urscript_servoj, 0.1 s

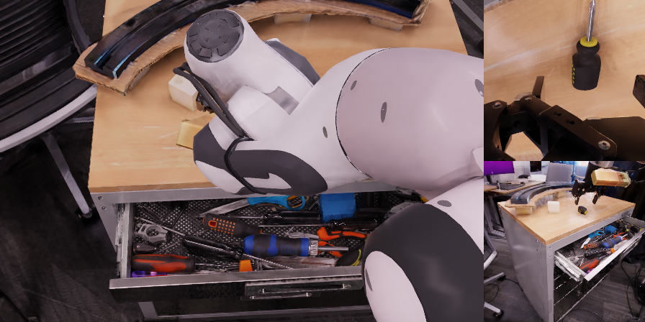R joints 2 19 13 -118 -33 147 67, 635 134 50, 30 -16 -94, 47 88 0, 84. Camera 47 231 871, 53 -8 -84, -15 -99 0
servoj([0.0328, 0.3269, 0.2254, -2.0587, -0.5810, 2.5656, 1.1780])
rq_move(0)

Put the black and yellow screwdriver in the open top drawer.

servoj([0.0266, 0.3916, 0.2134, -2.0368, -0.6085, 2.6154, 1.1575])
